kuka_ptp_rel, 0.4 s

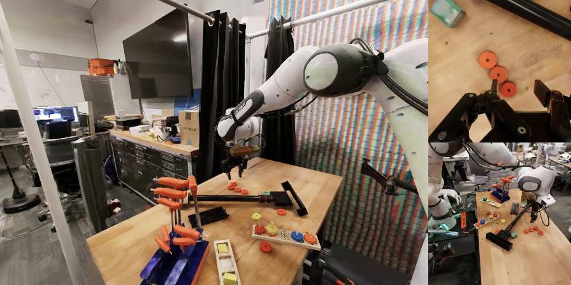R joints -13 29 -4 -99 2 128 8, 638 -187 92, -3 -1 -100, 42 91 -2, 51. Camera 140 457 474, 68 -69 -24, -71 -70 -2

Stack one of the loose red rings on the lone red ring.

PTP_REL {A1 -0.46, A2 4.13, A3 -0.08, A4 3.80, A5 0.68, A6 0.63, A7 1.30}
GRIP(51.6)
